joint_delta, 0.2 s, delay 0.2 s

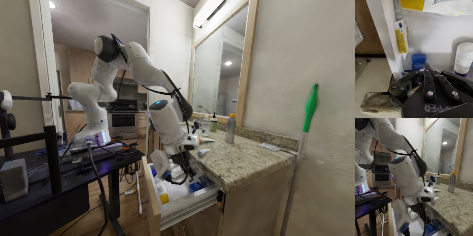R joints -81 42 1 -107 54 155 -103, 657 135 -77, 20 38 -91, -88 47 1, 0. Camera 829 -219 232, -58 80 -13, 80 59 5

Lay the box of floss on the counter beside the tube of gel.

R598510420503408540621544
